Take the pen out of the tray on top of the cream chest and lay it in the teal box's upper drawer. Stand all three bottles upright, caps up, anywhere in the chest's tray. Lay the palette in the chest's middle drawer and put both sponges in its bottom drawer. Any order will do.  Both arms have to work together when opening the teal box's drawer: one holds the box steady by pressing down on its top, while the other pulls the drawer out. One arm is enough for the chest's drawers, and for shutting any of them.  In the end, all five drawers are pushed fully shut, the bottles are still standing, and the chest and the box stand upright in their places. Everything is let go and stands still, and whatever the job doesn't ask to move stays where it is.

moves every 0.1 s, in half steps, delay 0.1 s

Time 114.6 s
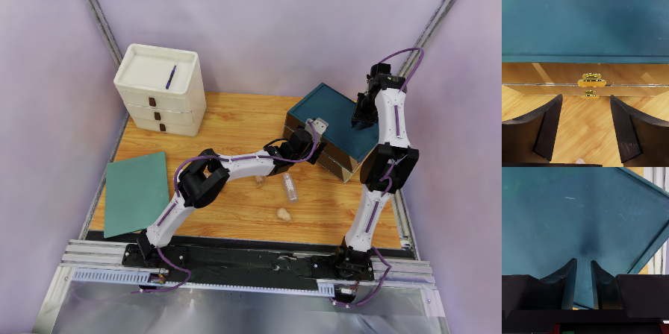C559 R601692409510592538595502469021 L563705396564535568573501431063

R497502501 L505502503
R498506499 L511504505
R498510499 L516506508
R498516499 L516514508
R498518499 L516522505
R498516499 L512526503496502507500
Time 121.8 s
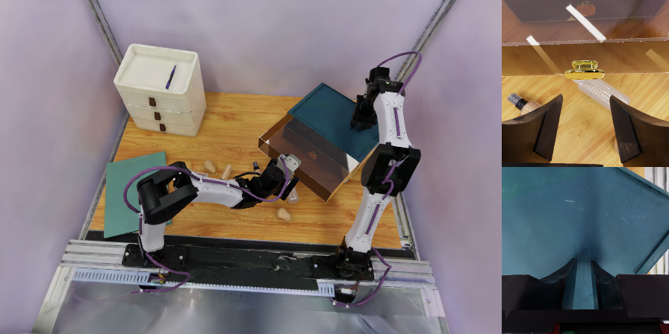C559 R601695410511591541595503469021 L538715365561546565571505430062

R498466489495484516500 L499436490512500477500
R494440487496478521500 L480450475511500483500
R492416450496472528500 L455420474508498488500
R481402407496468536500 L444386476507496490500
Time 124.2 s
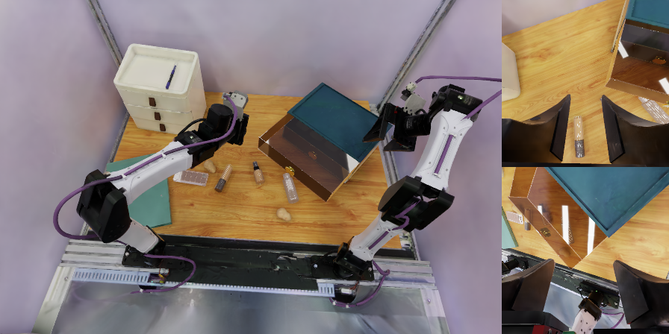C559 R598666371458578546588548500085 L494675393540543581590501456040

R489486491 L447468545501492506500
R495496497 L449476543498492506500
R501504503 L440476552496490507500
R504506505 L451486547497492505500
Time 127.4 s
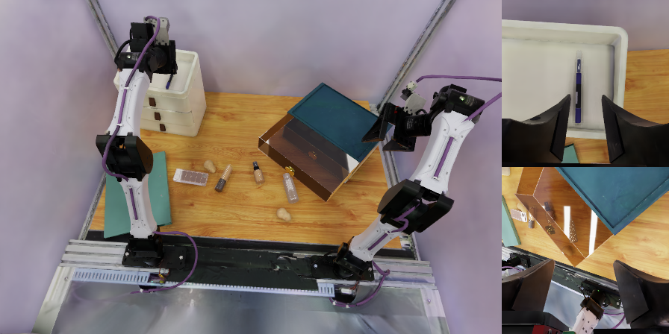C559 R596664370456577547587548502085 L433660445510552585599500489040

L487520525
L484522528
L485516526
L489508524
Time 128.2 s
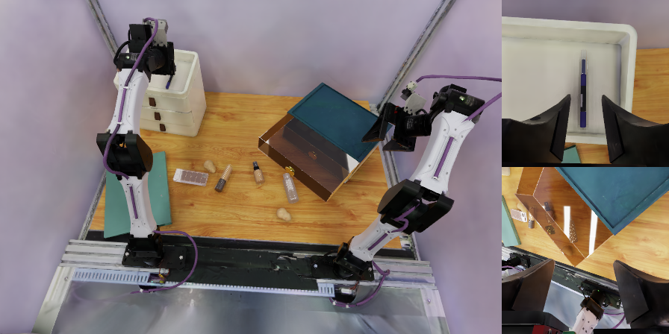C559 R596664370456577547587548502085 L431663447510554584599500488040

L495504516
L496504514
L497498508
L500494504
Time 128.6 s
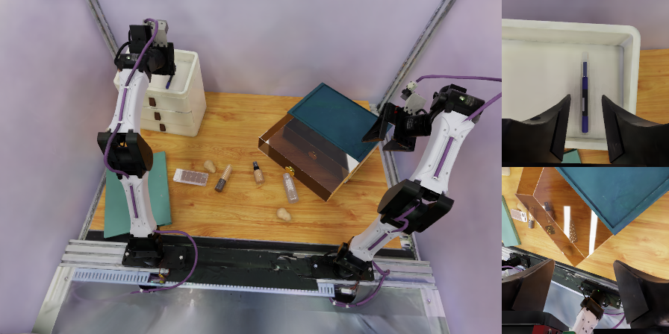C559 R596664370456577547587548502085 L430665448510553584599500488040

L500490500
L501492498
L501494498
L499496497
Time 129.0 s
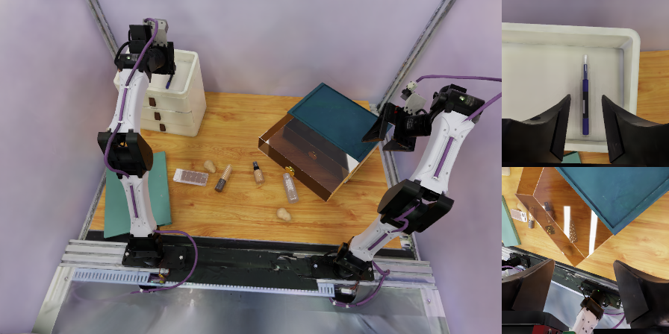C559 R596664370456577547587548502085 L430664449510552585599501487040

L499498497
L500502496
L500504496
L500504496
L500504496
L500504496
L500504496
L499504497
L499502497
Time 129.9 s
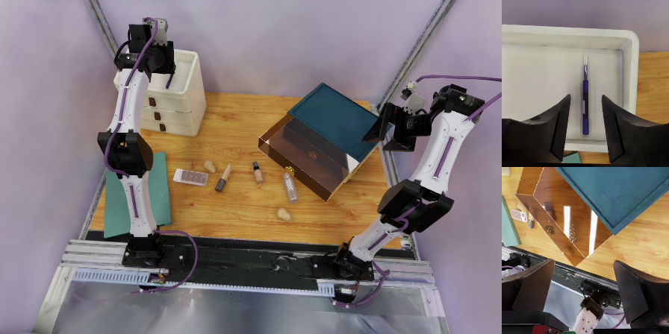C559 R596664370456577547587548502085 L430664449510552585599501487040

hold
hold
L501520503
L502540508
L503556514
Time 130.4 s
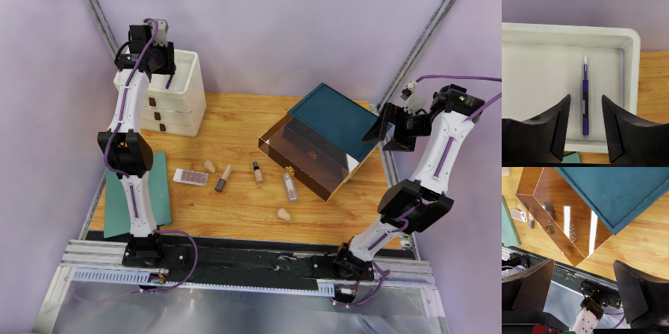C559 R596664370456577547587548502085 L430666449510553584599501487040

L504546519504498500500
L505512522512498500500
L505514515507498500500
L503514509
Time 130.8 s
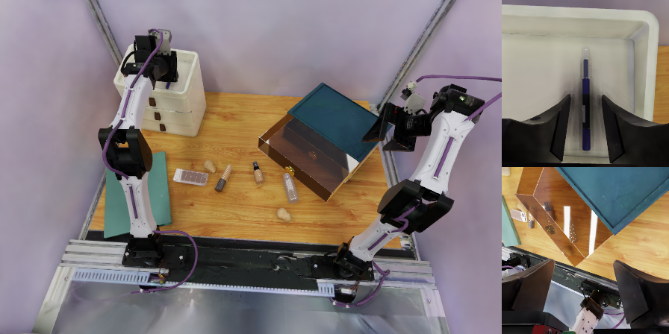C559 R596664370456577547587548502085 L430674451510553584599501487040

L502514504
L503514499
L504514498
L505514496496498500460
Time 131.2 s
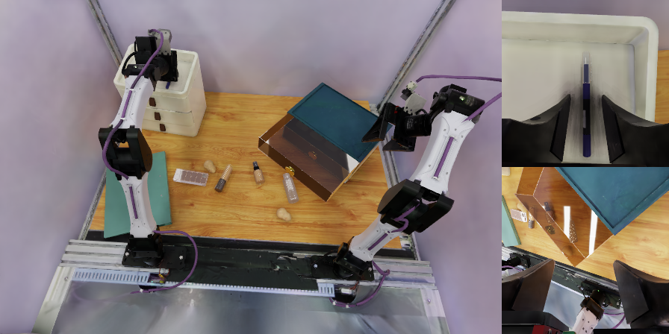C559 R596664370456577547587548502085 L430674452510551585599501487040

L504514498496498500460
L502514497496498500474
L500514496496496500491
L498514496496496500491
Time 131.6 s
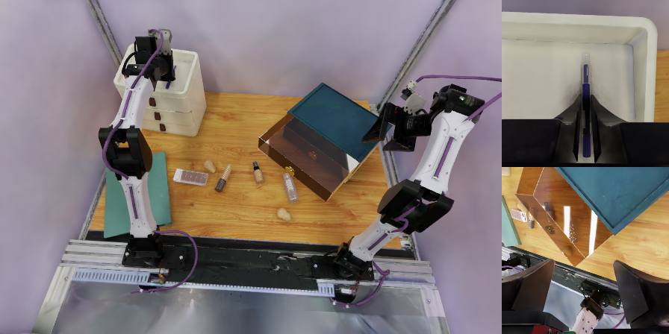C559 R596664370456577547587548502085 L430674452511551585599501487010

L498514496496496500491
L498476496502498501491
L498438496509498501491
L499400494516498501491
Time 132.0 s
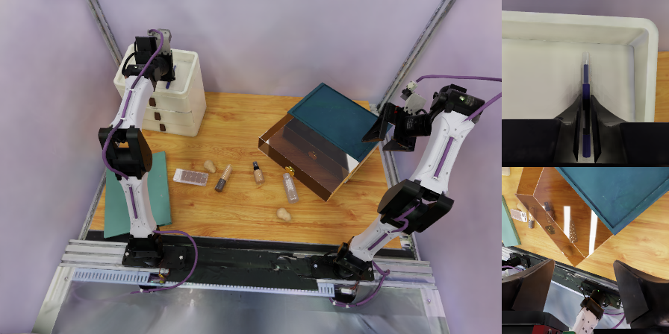C559 R596664370456577547587548502085 L430674452510551586599501488010

L499364497523500501491
L502374504526502500491
L504406505522502500491
L504458505510502499491
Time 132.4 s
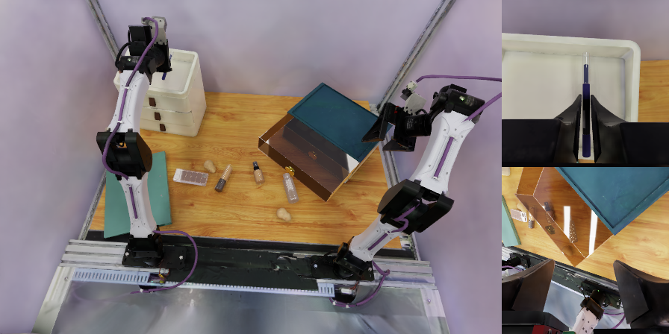C559 R596664370456577547587548502085 L429661452508546589599502489010

L503474502507502500491
L504470505510502499491
L505466508512502500491
L505466508512502500491
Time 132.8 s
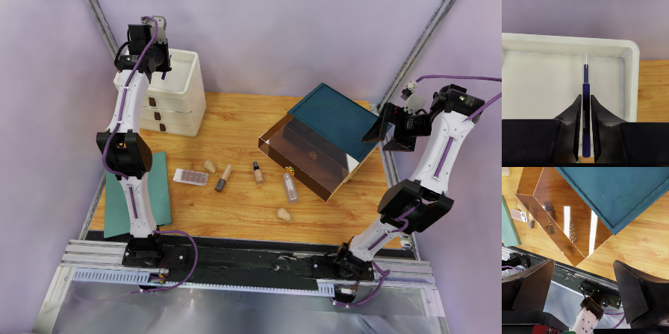C559 R596664370456577547587548502085 L429661451508547588599502490010

L505466508510502499491
L505468508510502499491
L503478507507502500491
L503502507
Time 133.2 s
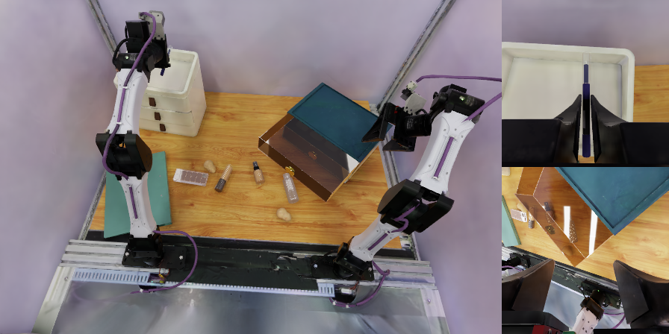C559 R596664370456577547587548502085 L429656451508542590599503490010

L502512504
L501512503
L501512503
L501512503
L501512503
L501512503
L502510501
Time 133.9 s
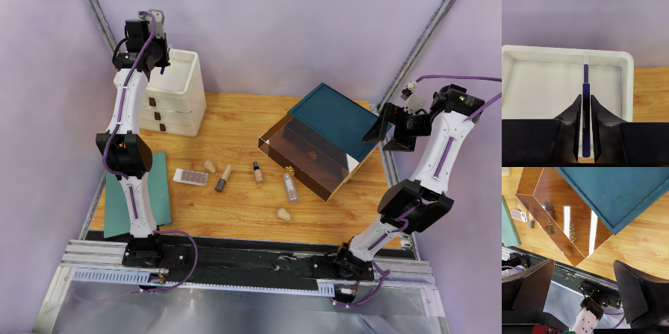C559 R596664370456577547587548502085 L429656452508542591599503490010

L502506501
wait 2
L529500485499512502491
L556500472497522505491
L582498458494532506491
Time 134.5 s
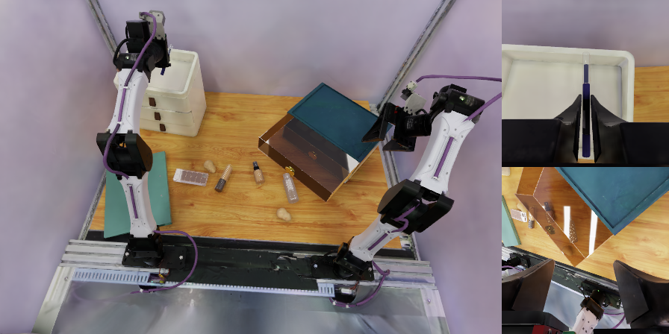C559 R596664370456577547587548502085 L430658452510543590599502488010

L568476458500526504491
L569452449504528505491
L565446440506530506491
L574446433504534505491
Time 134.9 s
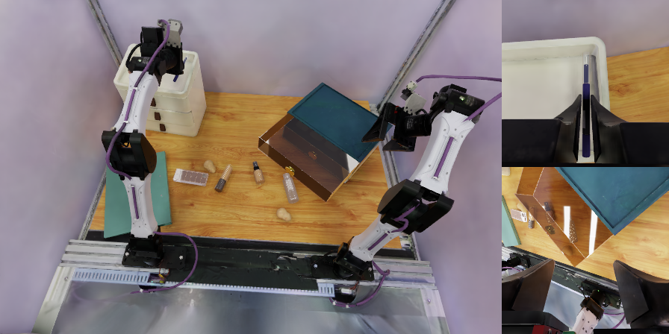C559 R596664370456577547587548502085 L442663450521547586597503475010

L583452430503538507491
L592456428501540506491
L589466429500540507491
L585470427498540506491
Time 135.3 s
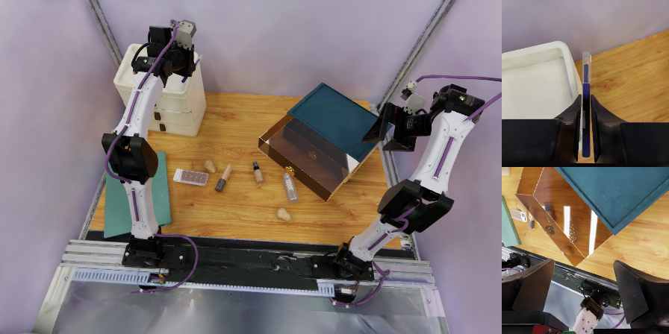C559 R596664370456577547587548502085 L455660444534547582591506459010

L583472427498540506491
L578470427498538506491
L579468425500540504491
L582462424502540504491
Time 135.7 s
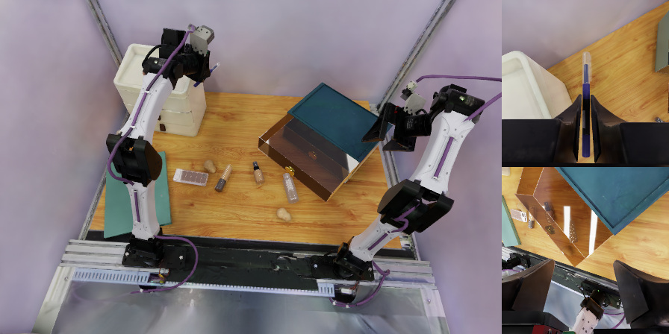C559 R596664370456577547587548502085 L469661437547550573582507443010

L578456427503540502491
L578454427506540502491
L580452428506540502491
L578458431506540502491
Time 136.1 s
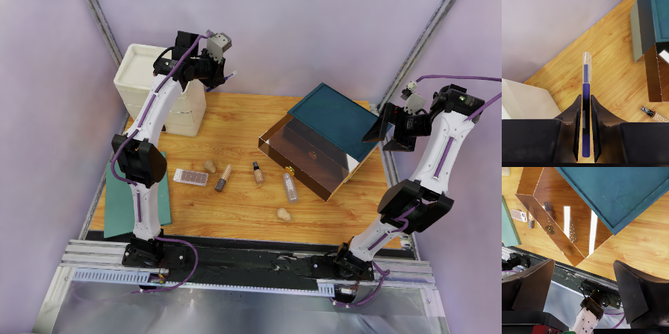C559 R596664370456577547587548502085 L482661430559551562570507429010

L578464431504540500491
L580480435503540499491
L579500437499540502491
L557506451499530502491
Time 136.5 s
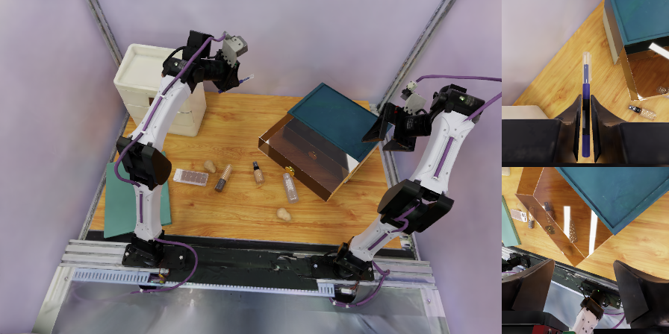C559 R596664370456577547587548502085 L495657422570549552555510417010

L558516454498528503491
L560522455497528501491
L569532452496532502491
L559532460496526502491
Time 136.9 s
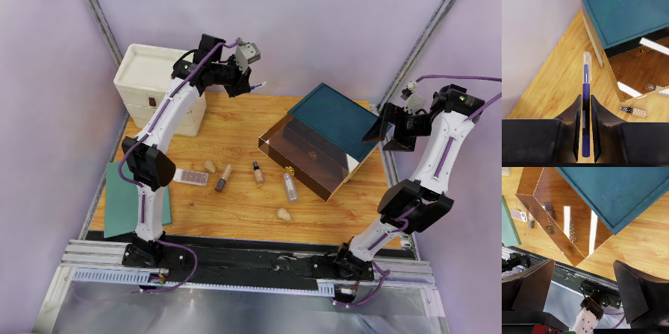C559 R596664370456577547587548502085 L505658416576549543544511411010

L561538461496528502491
L561540461497526501491
L569542459498530499491
L558536466498524499491
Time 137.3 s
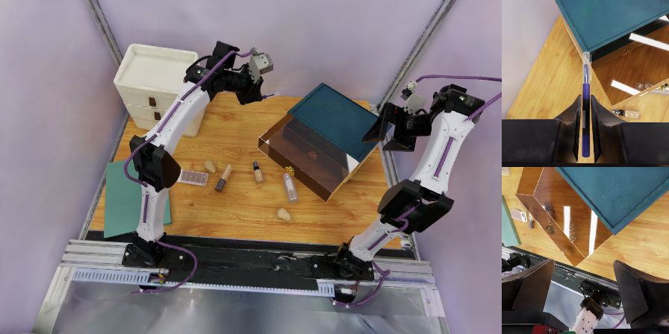C559 R596664370456577547587548502085 L515663411580550533533510406010

L562534464498526499491
L562536464500526500491
L569538459500530500491
L559532464498524499491
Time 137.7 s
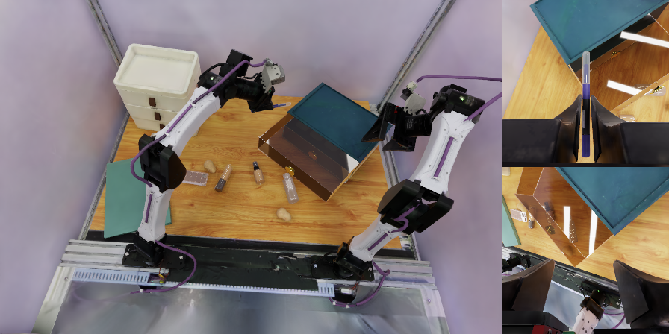C559 R596664370456577547587548502085 L524668406584549524522510403010

L560532462498526499491
L562524464500526496491
L571520460503528495491
L558510466503524495491
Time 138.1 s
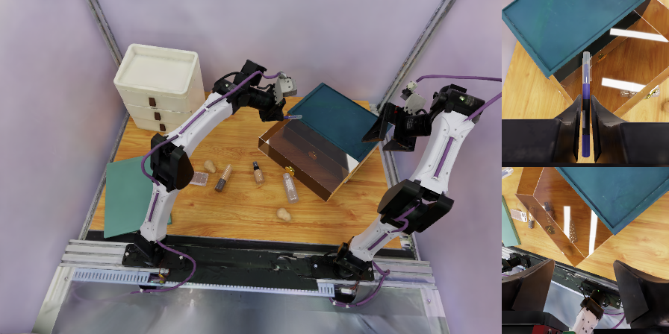C559 R596664370456577547587548502085 L534676401585551514511508401010

L563508462503526495491
L563508462504526493491
L569512459504528493491
L553512463502524494491
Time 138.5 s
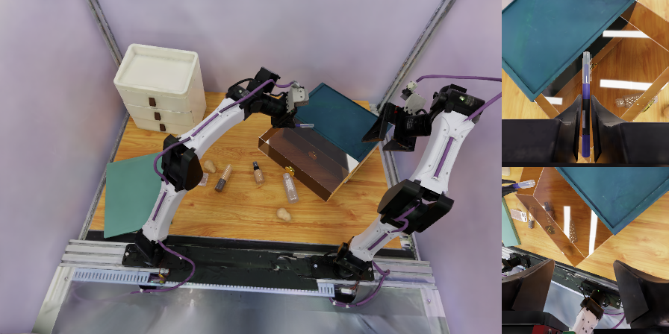C559 R596664370456577547587548502085 L544680397587549505500510400010

L557516460503526492491
L559516460507526490491
L569514459511528486491
L558508466510524488491
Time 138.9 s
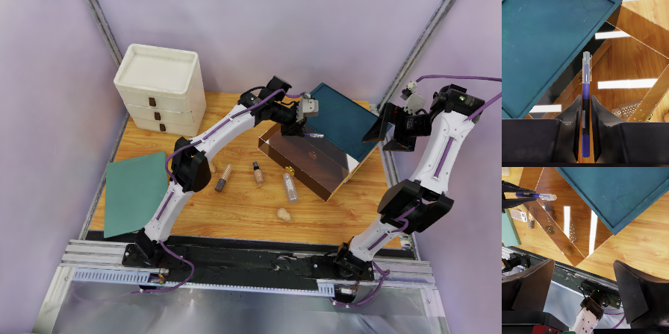C559 R596664370456577547587548502085 L553685392588548496490511401010

L543526473503520492491
L527544484497514498491
L521560490493512503491
L513546491493510503491
